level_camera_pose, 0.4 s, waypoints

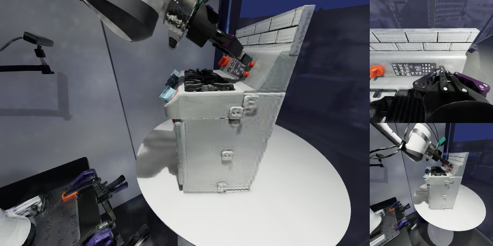R 160 26 389, 86 51 1, 0 2 -100, 0. Camera 454, -1 48 88, 100 2 0
R540507347586551501500502400000

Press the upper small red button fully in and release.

R542508347585552501500500400000
